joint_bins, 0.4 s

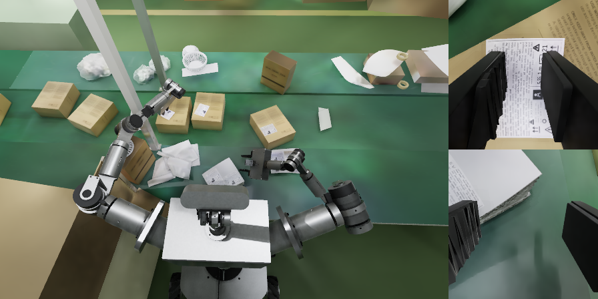R joints 118 -78 -102 -111 43 79 -39, 342 -97 97, 37 59 -71, 92 -12 38, 61. L joints -3 77 32 -23 -113 72 -90, 659 360 113, 20 32 -93, 87 -49 1, 25. Camera -190 -36 1198, 48 3 -87, 4 -100 -2

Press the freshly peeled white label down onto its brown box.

130 136 130 129 130 124 110 216 128 125 126 114 135 123 117 78
